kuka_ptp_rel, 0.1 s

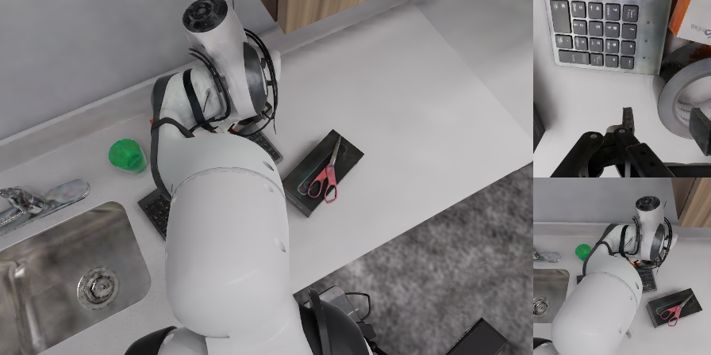R joints -15 34 -7 -85 -9 126 61, 679 -304 102, 4 -23 -97, 97 23 -1, 52. Camera 302 -132 776, 28 -15 -95, -48 -88 0

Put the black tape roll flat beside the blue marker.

PTP_REL {A1 -0.47, A2 0.35, A3 0.31, A4 0.68, A5 0.46, A6 -0.21, A7 -1.26}
GRIP(52.1)
